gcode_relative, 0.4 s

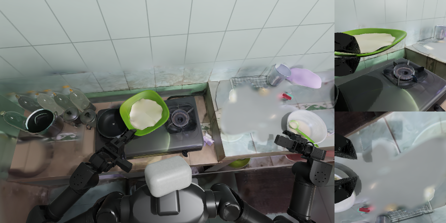R 300 -669 385, 52 -14 -85, 78 -34 53, 35. L 373 160 430, 69 -56 -45, -37 27 -89, 3. Camera 41 -1 1406, 41 -2 -91, -6 -100 0

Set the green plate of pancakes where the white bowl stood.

T1 G91 G1 X19.3 Y103.3 Z19.2 A0.2 B-6.7 C13.8 S35.8
T2 G91 G1 X17.1 Y-50.7 Z5.1 A0.0 B-0.3 C-7.1 S0.0
